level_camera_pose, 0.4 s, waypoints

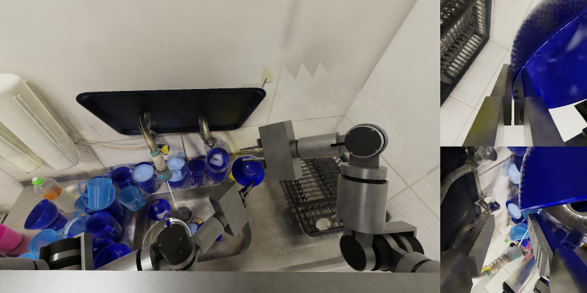R 78 450 362, -70 61 37, 21 68 -70, 26. L 104 549 317, 65 7 75, -33 -87 37, 2. Base. Camera 923, 0 75 66, 100 0 0
R519612341430561537521568430026 L526637329565507575467413537002 B500500500

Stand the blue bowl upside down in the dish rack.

R519612341430561537521568429024 L526634328565507576466413537000
